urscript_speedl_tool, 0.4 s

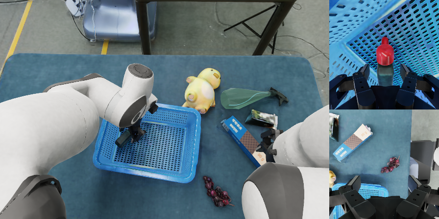R 227 551 85, -1 100 0, -6 0 -100, 85. L -149 821 259, -24 94 -25, 73 0 -69, 56. Camera 858, -1 92 40, 100 1 0

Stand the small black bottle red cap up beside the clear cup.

speedl(in_tool([0.000, 0.000, 0.000, 0.00, 0.00, 0.00]), a=5) # right
rq_move(0) # right
speedl(in_tool([0.000, 0.001, 0.001, 0.00, 0.00, 0.00]), a=5) # left
rq_move(87) # left
